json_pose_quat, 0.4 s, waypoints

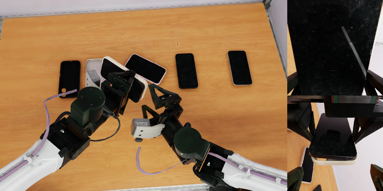R 271 -34 206, 87 47 -16, 29 -23 93, 91. L 325 22 201, 71 -58 -40, 31 -25 92, 75. Camera 58 -6 816, 35 -2 -94, -7 -100 -1
{"right": {"position": [0.271, -0.034, 0.206], "rotation": [0.231, 0.499, 0.575, 0.606], "gripper": 0.091}, "left": {"position": [0.325, 0.022, 0.201], "rotation": [0.496, 0.756, 0.358, 0.234], "gripper": 0.075}}

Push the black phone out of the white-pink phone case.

{"right": {"position": [0.275, -0.029, 0.205], "rotation": [0.235, 0.499, 0.576, 0.603], "gripper": 0.092}, "left": {"rotation": [0.497, 0.755, 0.358, 0.234], "gripper": 0.060}}
